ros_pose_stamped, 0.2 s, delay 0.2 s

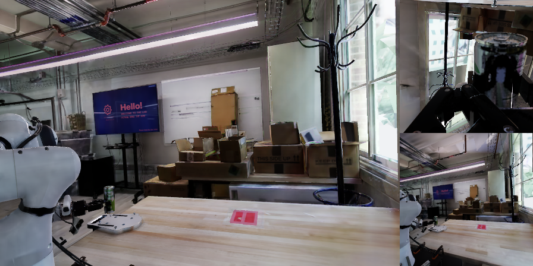R 571 271 116, 61 -79 2, 78 61 -12, 53. Camera -313 -539 501, 95 31 -5, 30 -95 -7
pose: {position: {x: 0.5707, y: 0.2714, z: 0.1161}, orientation: {x: 0.268, y: 0.645, z: -0.352, w: 0.623}}
gripper: {position: 0.0532}

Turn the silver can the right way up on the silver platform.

pose: {position: {x: 0.5674, y: 0.2679, z: 0.1321}, orientation: {x: 0.008, y: 0.707, z: -0.551, w: 0.444}}
gripper: {position: 0.0130}
